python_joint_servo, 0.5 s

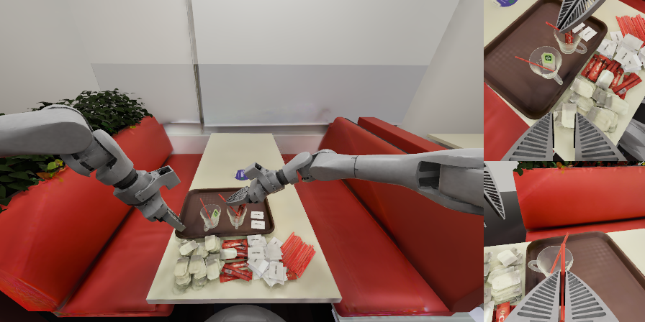R joints 4 -43 -98 -85 59 -12 33, 431 76 126, 14 78 -61, 98 -18 0, 5. L joints -33 88 108 -133 -77 64 -10, 294 235 157, 24 -28 -93, -76 -65 0, 33. Base. Camera -115 25 637, 87 0 -50, 0 -100 1
right.servo_j([0.076, -0.742, -1.710, -1.483, 1.027, -0.212, 0.582])
right.gripper.move(0.005)
left.servo_j([-0.570, 1.531, 1.883, -2.323, -1.352, 1.113, -0.171])
left.gripper.move(0.033)
base.move(0.000, 0.000, 0.000)

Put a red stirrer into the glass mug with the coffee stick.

right.servo_j([0.043, -0.718, -1.717, -1.443, 1.011, -0.178, 0.576])
right.gripper.move(0.016)
